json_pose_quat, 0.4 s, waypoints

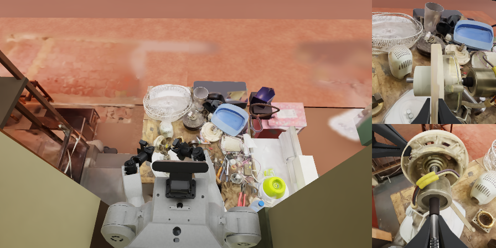R 471 79 352, 37 75 -54, 90 -44 0, 8. L 479 204 358, 77 -47 -43, -42 -88 20, 8. Camera -106 -38 1623, 51 3 -86, 2 -100 -2
{"right": {"position": [0.471, 0.079, 0.352], "rotation": [0.254, -0.746, -0.462, -0.407], "gripper": 0.008}, "left": {"position": [0.479, 0.204, 0.358], "rotation": [0.201, 0.835, -0.134, 0.495], "gripper": 0.008}}

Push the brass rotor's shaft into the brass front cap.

{"right": {"position": [0.478, 0.090, 0.349], "rotation": [0.250, -0.746, -0.463, -0.408], "gripper": 0.000}, "left": {"gripper": 0.000}}
